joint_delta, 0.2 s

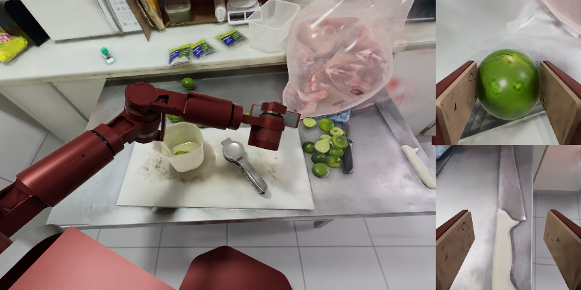R joints 157 -73 -89 -70 33 92 -29, 680 -341 119, 56 30 -77, 48 -88 0, 49. L joints 0 97 18 -59 -50 64 -88, 669 99 21, 58 5 -81, 8 -100 0, 38. Base. Head 25 58. Camera 173 34 611, 46 30 -84, 42 -90 -9

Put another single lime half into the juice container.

R500500500500500500500499 L500500500500500500500496 B500500500 E500500
